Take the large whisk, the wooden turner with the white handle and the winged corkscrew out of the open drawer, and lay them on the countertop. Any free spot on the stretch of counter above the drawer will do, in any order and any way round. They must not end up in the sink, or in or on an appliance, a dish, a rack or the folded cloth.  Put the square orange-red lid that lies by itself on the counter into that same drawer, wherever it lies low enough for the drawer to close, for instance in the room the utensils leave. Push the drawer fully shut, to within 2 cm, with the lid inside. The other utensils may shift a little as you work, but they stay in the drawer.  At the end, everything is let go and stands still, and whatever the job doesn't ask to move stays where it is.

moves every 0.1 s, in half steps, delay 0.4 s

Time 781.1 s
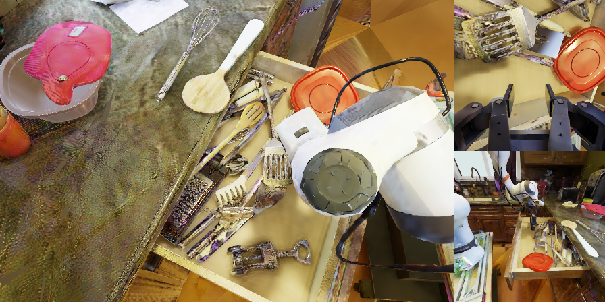C563 R548643315520586546522450584042e624507298

R479520415470476506500
R481518425473478504500
R481520423473476504500
R480520421470476503500
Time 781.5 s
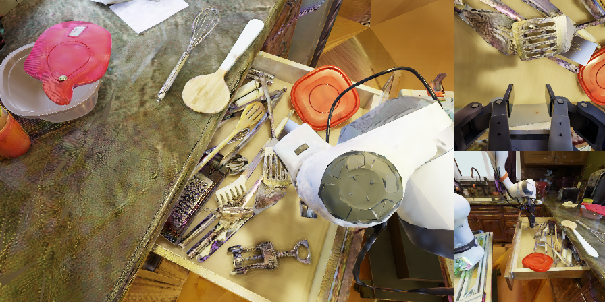C563 R545645302512593535513463592042e625506299

R481522425473478504500
R481522434477480502500
R484524443481482502500
R486526451484484503500
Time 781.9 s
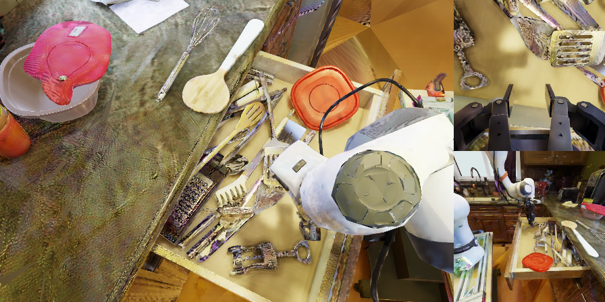C563 R541646290506597522502478598042e625506298

R487528460487486502500
R489528468489488501500
R491528478494492501500
R491526482496492500500
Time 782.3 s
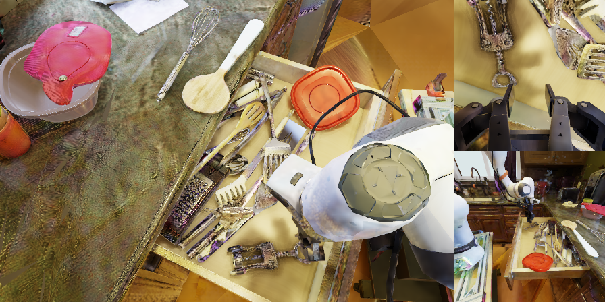C563 R538647280502600509493491599042e625506298

R491526482496494500500
R490526480496494500500
R490526478496494500500
R490528478496494500500
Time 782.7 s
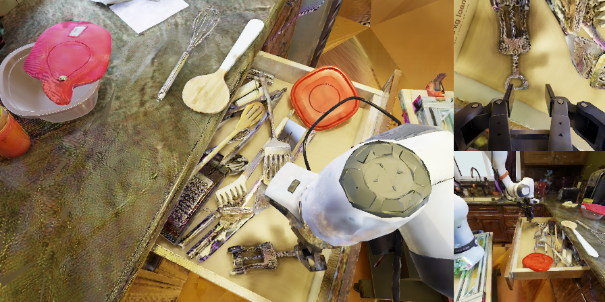C563 R537647276501600504488496599042e625507297

R490526485
R491526491
R491524495
R491524495
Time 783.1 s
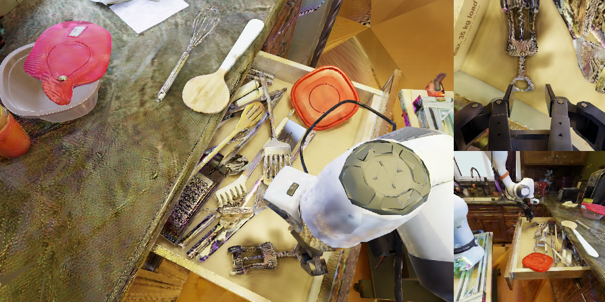C563 R537648273500600500485500599042e624507297

R491524495
R493524495
R491522495
R492516497
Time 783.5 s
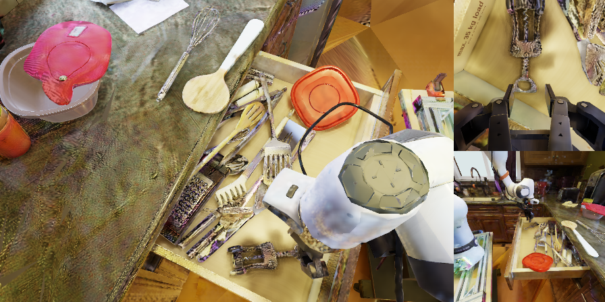C563 R537648273500600500485500599042e624507297

R492508497
R496500497
R499496498
R502494499
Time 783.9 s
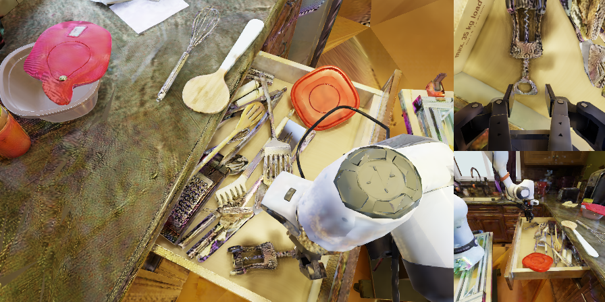C563 R536651272501600500484500599042e622508296

R504494500
R505496502
R505496502
R505496502
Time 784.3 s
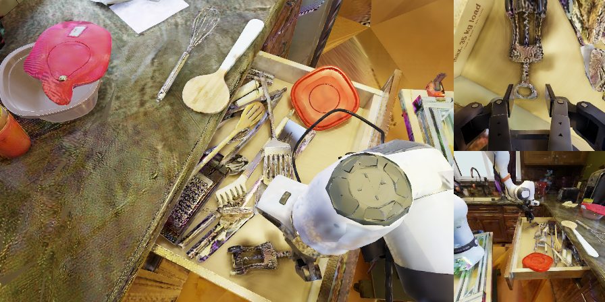C563 R535651272500600501484499599042e621509294

R505496502
R505496502
R505496502
R505496502
R507496501
R507498501
R507500501
R505500502
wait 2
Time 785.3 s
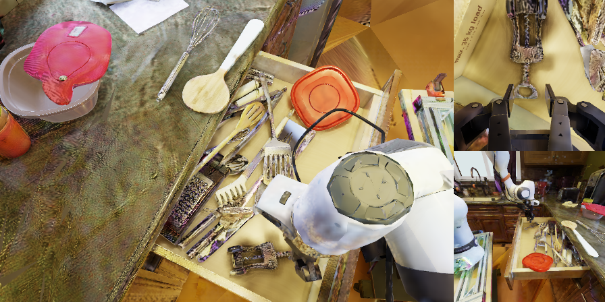C563 R535651272500600500484500599042e621509295

hold
hold
R499520498
R499538498
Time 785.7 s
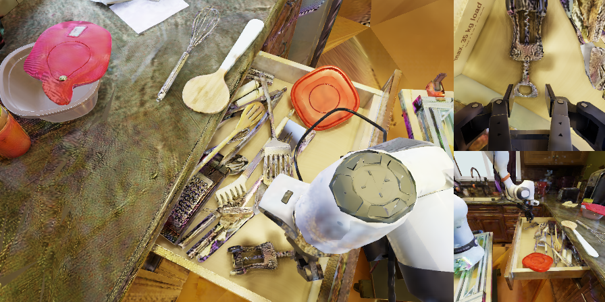C563 R536651272500600500484500599042e621509295

R496560495
R490574494
R486578494
R484574494
R482564495
R480548496
R478540495
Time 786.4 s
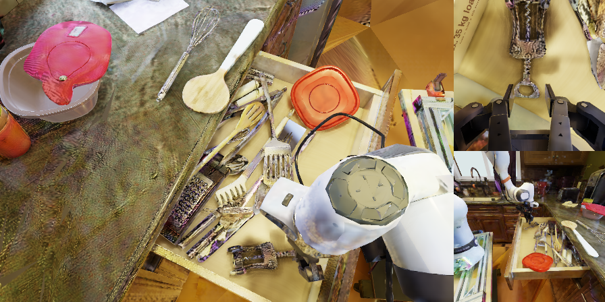C563 R538657272502600500485501599042e619510293

R478534495
R477530493
R477530493
R479532493
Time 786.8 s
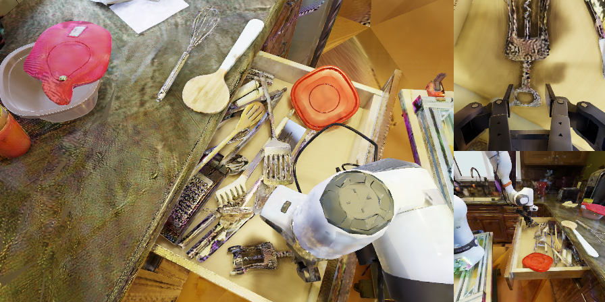C563 R538664272502600500485500599042e615513290

R479534493
R480536494
R478532495
R478526495
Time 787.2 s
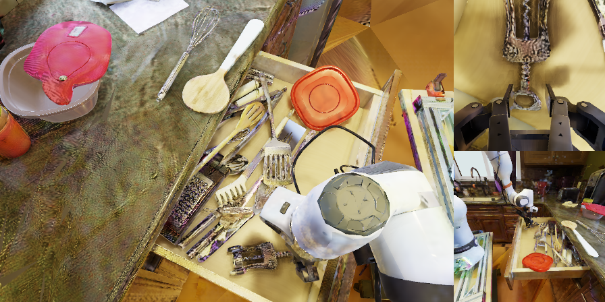C563 R538665272502600500485500599042e614514289

R477522493
R479518493
R479516493500498504460
R479516493500498504460
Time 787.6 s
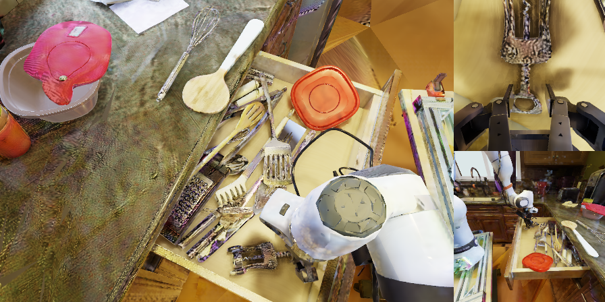C563 R539668272502600500485500599042e612515289

R482516495499498503461
R488514497501500502471
R493510499500500500481
R497506499500500500488
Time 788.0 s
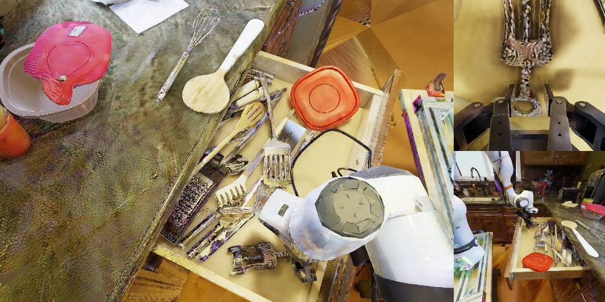C563 R537668272501600500484500599024e611516288

R500506500500500500488
R500506500500500500488
R500506500
R500506500
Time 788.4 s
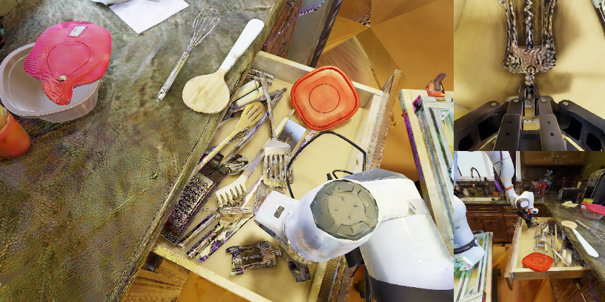C563 R536669272500600500484500599012e611517288

R500506500
R502506499
R502506499
R502506499
R502506499
R502506499
R502506499
R502506499
R502506499
R502506499
R502486499
R502464499
R496422502
R494380505
R485342516
R494362516
R491354522
R481358534
R464352544505504496490
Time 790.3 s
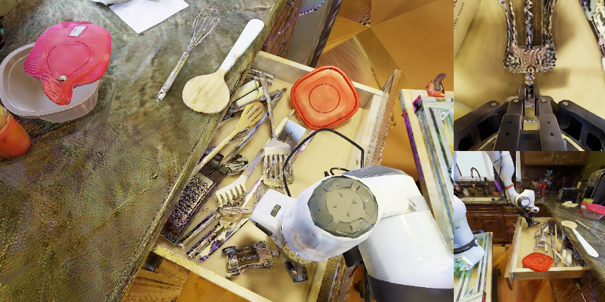C563 R531659271499600499483501598012e614513291

R447346552505504497490
R439346558505504497490
R427362569505502497490
R417378576505500497490
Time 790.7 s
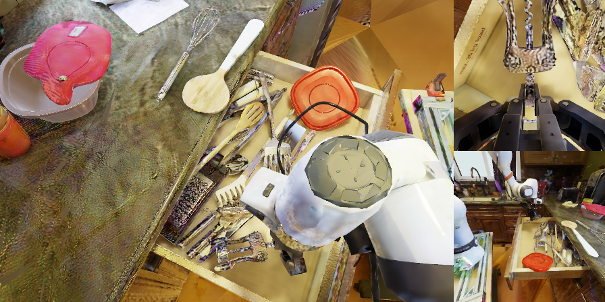C563 R526643274499600498482502598012e620509296

R415412577507500497490
R417444571506500495490
R417470562506500495490
R440486542504500494490
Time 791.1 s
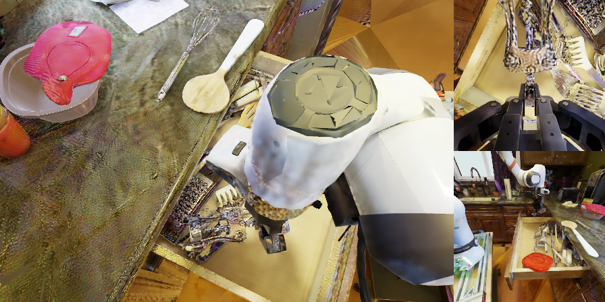C563 R514624281498600498484502599012e621508300

R439490538504500494490
R435488540504500494490
R425482547
R441478539
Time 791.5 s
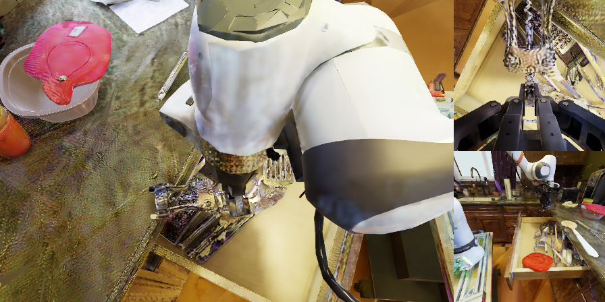C563 R502619290498600499484501599012e616511300

R438478541
R433478541
R424476545
R440478536
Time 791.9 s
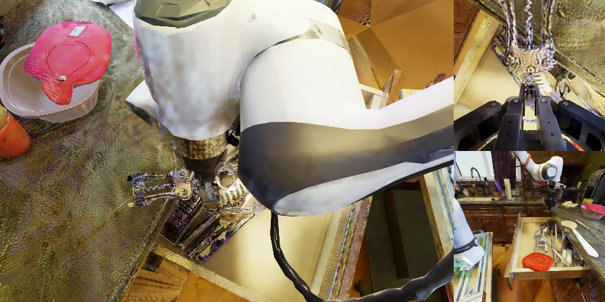C563 R491620297499600500483500599012e606517299

R436484538
R439486534
R449484527
R459496522
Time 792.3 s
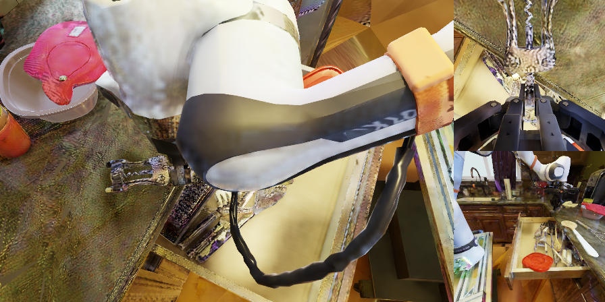C563 R481620303499600500483500599012e598524300

R471506514
R482506509
R493504503
R498500501
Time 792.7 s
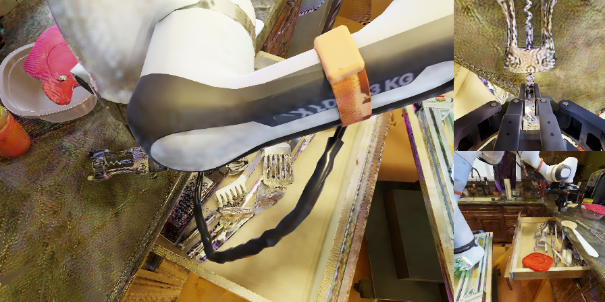C563 R473622307499600500483500599012e592530301

R502494499
R502492499
R502488499
R502490499
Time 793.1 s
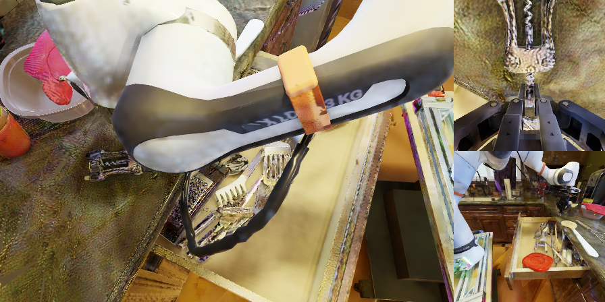C563 R471627308500600500483500599012e589534301

R502496499
R502500499
hold
hold
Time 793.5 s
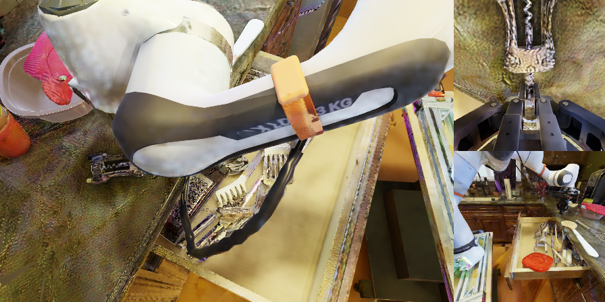C563 R471629308501600500483500599012e588535301

R503500501500502500528
R503500501500502500528
R503500501500502500528
R504500503503502501519
R503498505503502501509
R503496507
R505496506
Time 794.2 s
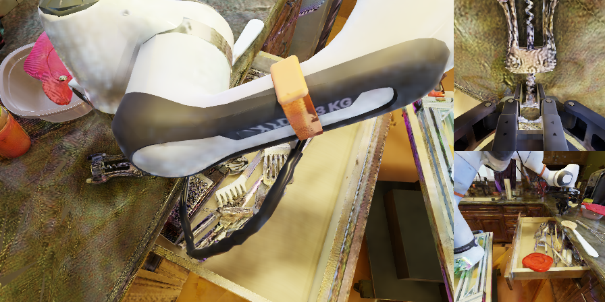C563 R471629307501600499483501599031e588536301

R505496506
R507496505
R506496504
R506496504
R506496504
R508496503
R508496503
R507496501
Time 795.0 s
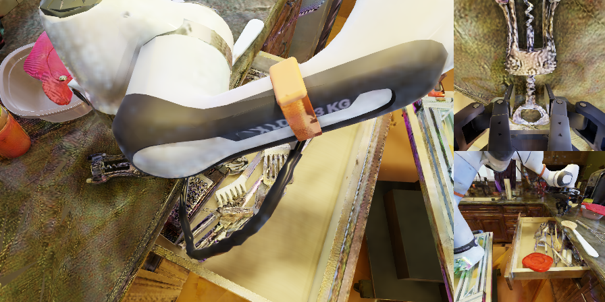C563 R470629308500600500484500599040e588536301

R506496499
R504496498
R504496498
R501496497
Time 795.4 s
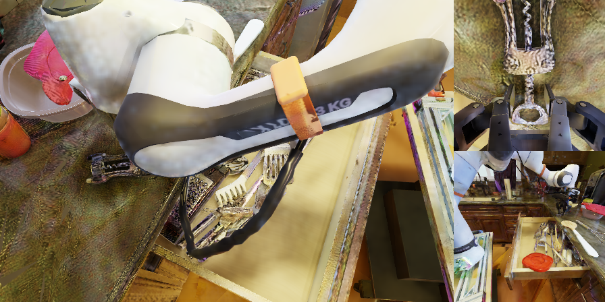C563 R471629308500600500484500599040e588535301

R501496497
hold
hold
hold
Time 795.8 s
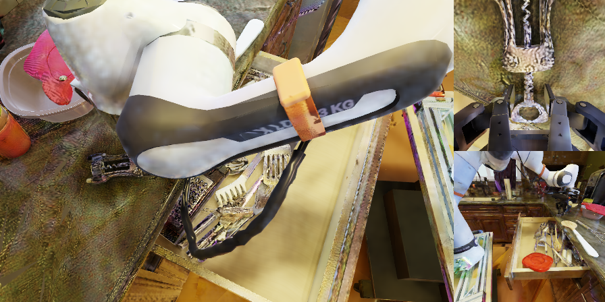C563 R471629308500600501484499599040e588535301

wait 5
R500480500
R501460502
R511440508499500498460
R522426514499502498460
R545440529501504497463
R566460541504506498473
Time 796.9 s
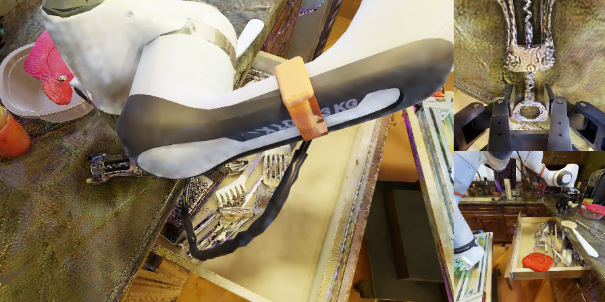C563 R471627308500600501484499599040e589534301

R569482538503504496483
R577496540504506498492
R577502540504506500500
R582504547505506502500
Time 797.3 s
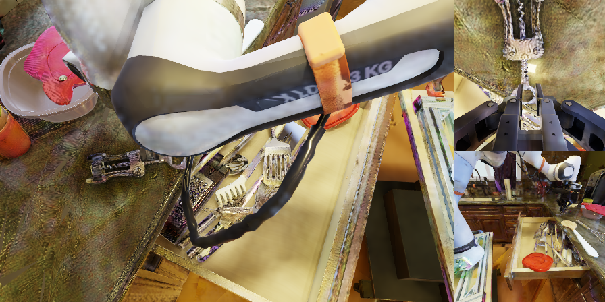C563 R476618313500600502486498599004e594528303

R565502533
R566500535502504504500
R567498539503506505500
R575498546504506505500
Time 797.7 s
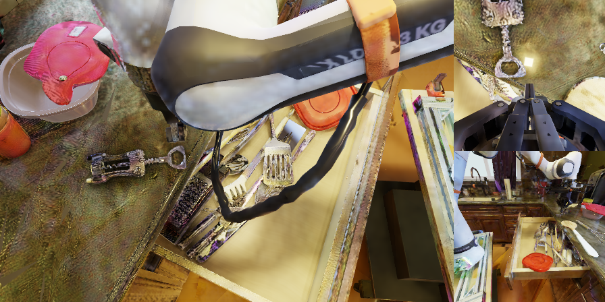C563 R485618319502600505489496599000e600521304

R559496536503504505500
R562496537503504505500
R561496539503506505500
R569498547504506505500
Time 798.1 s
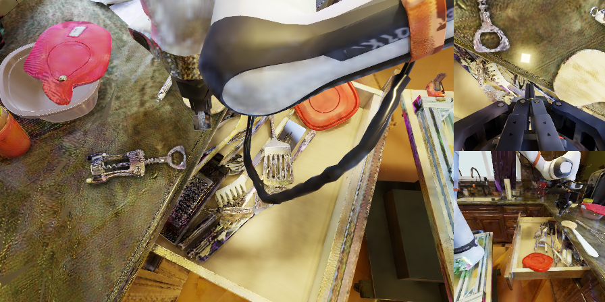C563 R495618326503600507491493599000e607515306

R553496537503506505500
R553496541503506507500
R555498545503506507500
R564500554505506506500
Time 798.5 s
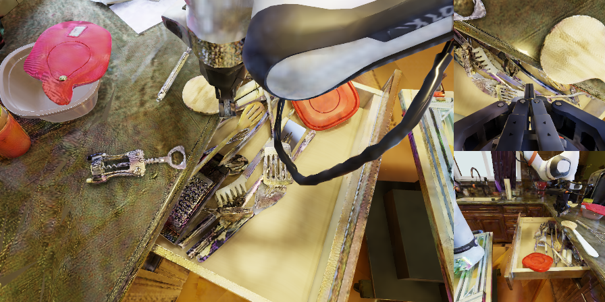C563 R506619333504600509494492599000e614510308

R547500542503506507500
R549500545503506507500
R548502550503506507500
R555504560505508506500
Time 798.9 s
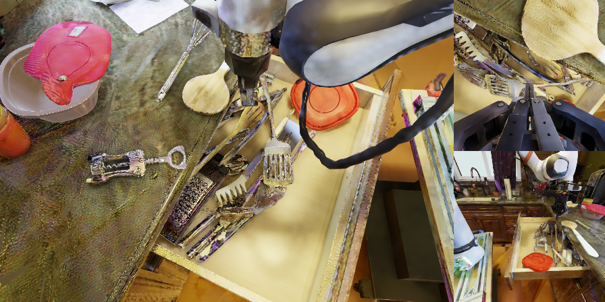C563 R515620340504599511497489599000e621507311

R540502552503506507500
R542502555503506507500
R542504560505506506500
R549508570505508506500
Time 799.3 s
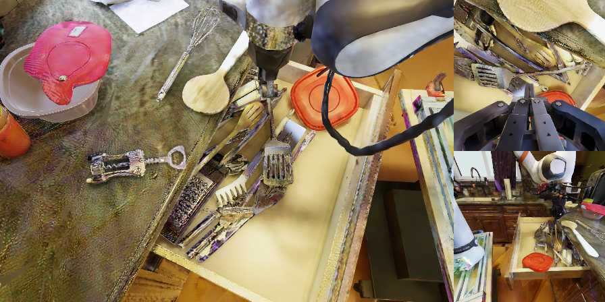C563 R526622347505599513500487599000e628504314

R536504556505506506500
R538504560503506507500
R541504562506508508500
R547506570506508508500
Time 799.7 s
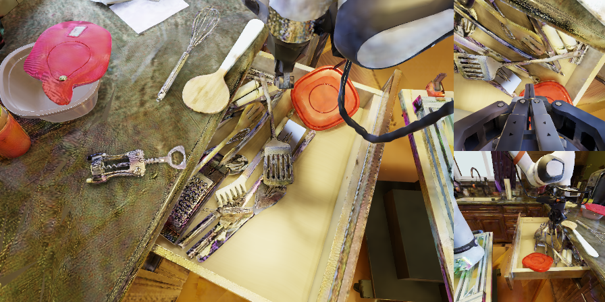C563 R533624354505599515502485599000e632503317

R535502559506508508500
R538502560503508507500
R540502565505508506500
R547506575506508508500
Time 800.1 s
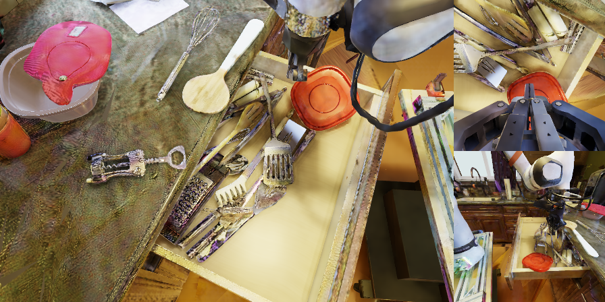C563 R541627361506598517505483598000e636502319

R533502564506506508500
R538502566506506508500
R539502568505508506500
R548504577507508505500
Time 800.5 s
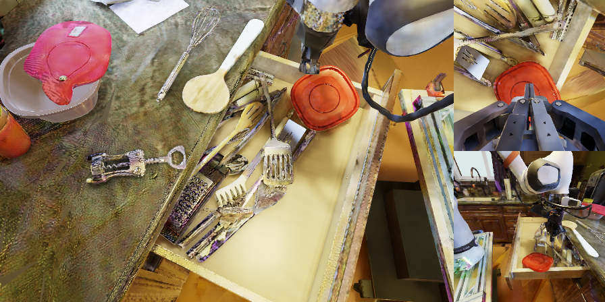C563 R549630369506598519508481598000e639501321

R534500566505508506500
R537502569506508508500
R539504572508508507500
R550506580508508507500
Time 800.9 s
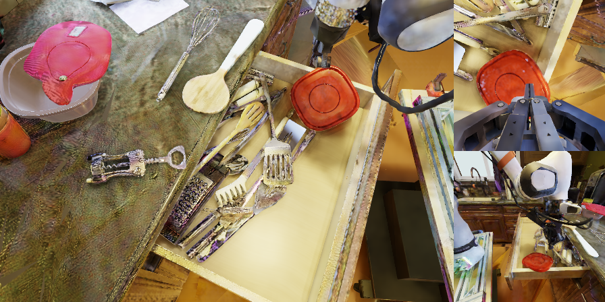C563 R559633378507598520511479597000e642501323

R537502567507506505500
R534510566507508505500
R530518561507508505500
R520514555507506505500
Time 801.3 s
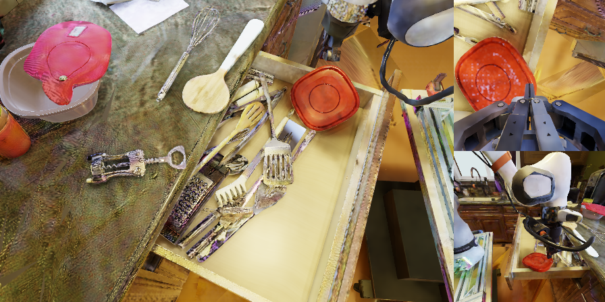C563 R566636385507597522514477596000e643501324

R513528549506504504500
R504534545506504504500
R500538542507502501500
R498536543507502501500
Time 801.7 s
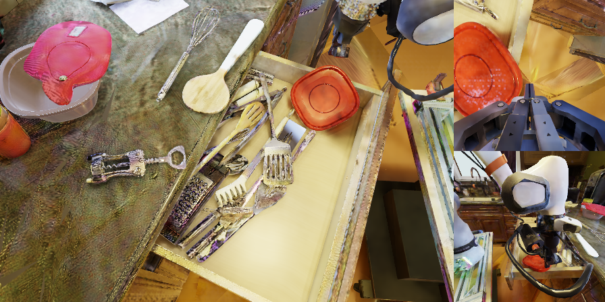C563 R572639389506597523516476596000e643501325

R496526542505502502500
R493522541505504502500
R492516539504504503500
R491516536504504503500
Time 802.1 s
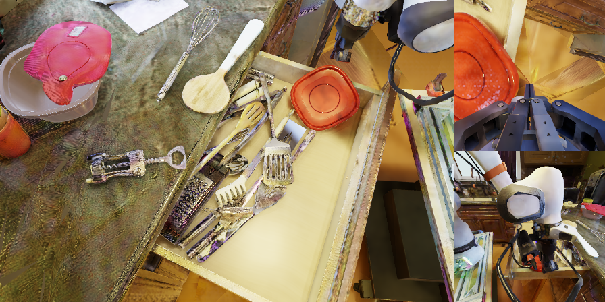C563 R574645390506597524516476596000e639502325

R490516534504504503500
R489516532
R489516532504504503500
R487510533502504504500
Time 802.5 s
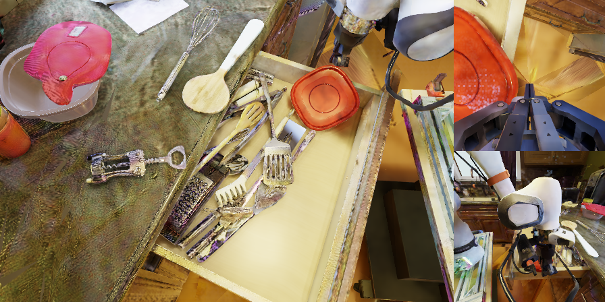C563 R574649391506597524516475595000e634503325

R486504531
R486500531
R486496531
R486496531
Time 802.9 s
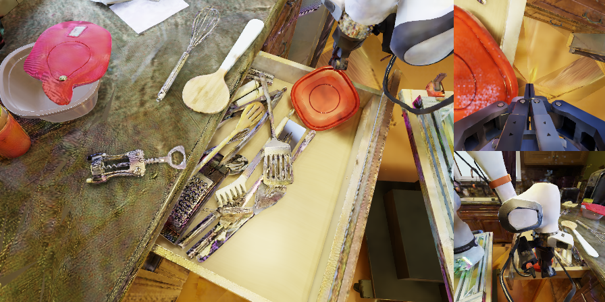C563 R575651391507597524517475595000e632504325

R486496531
R488496530
R490496525
R491498518
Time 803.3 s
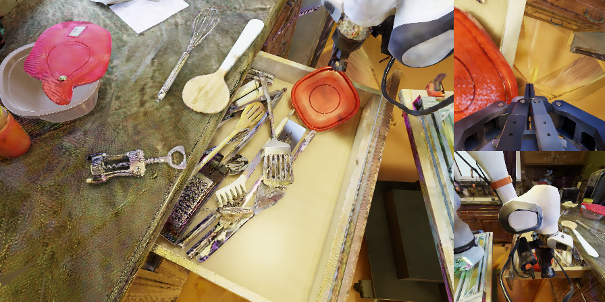C563 R575651391506597524518475595000e631504325

R495500507
hold
hold
hold
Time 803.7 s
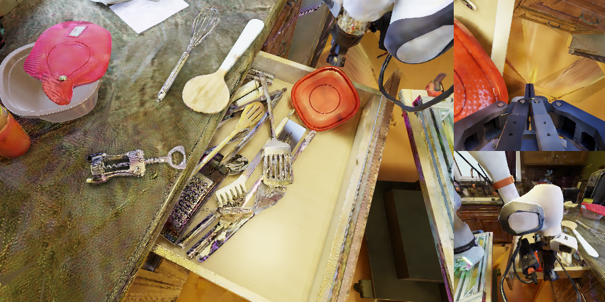C563 R573651394505597525518475595000e630505326

hold
hold
hold
hold
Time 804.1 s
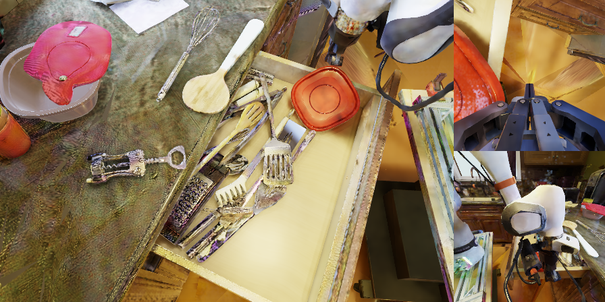C563 R573651395505597525518474595000e629505326

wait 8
R498498487
R497498475
R496498464
R494500456
R495498453
R498498454
R499498456
R501498455
R502498457
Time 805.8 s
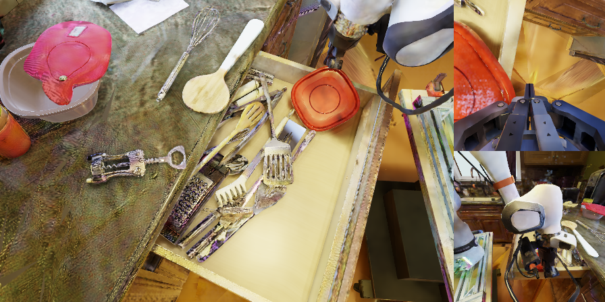C563 R571651390504597525518475595000e630504325

R501496455
R502494453
R502492453
R500482436
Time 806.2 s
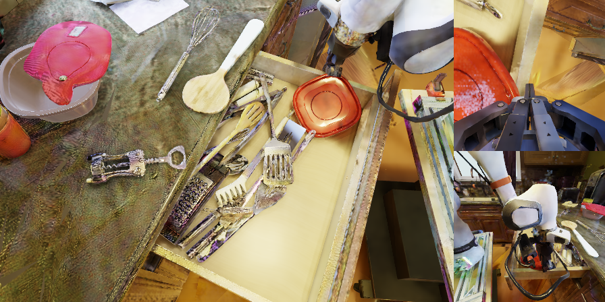C563 R570651384503597525518475595000e632504324

R498474421
R493470408501504497500
R493466401498506501500
R496470413497508504500
